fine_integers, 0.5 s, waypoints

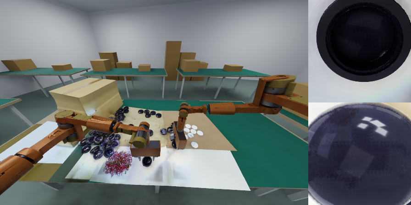R 725 -165 48, -1 -1 -100, 100 0 -1, 62. L 626 42 56, -2 1 -100, 0 -100 -1, 76. Base. Camera 366 1 635, 84 -1 -54, -1 -100 0
72459,-16513,4841,-22228,-22196,141,6205,62639,4226,5614,-31363,-73,253,7575,0,0,0

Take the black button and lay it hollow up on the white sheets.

72497,-16110,6195,-21985,-21983,-466,5621,62979,3853,7117,-31837,-79,166,7640,-1,0,-6
